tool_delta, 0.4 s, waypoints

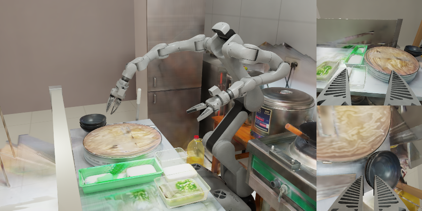R -336 727 1874, -46 87 -17, -86 -48 -17, 28. L 205 638 1581, -86 39 -34, -36 1 93, 119. Camera 880, 0 34 94, 100 0 0

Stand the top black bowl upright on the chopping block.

R492507506508496489501
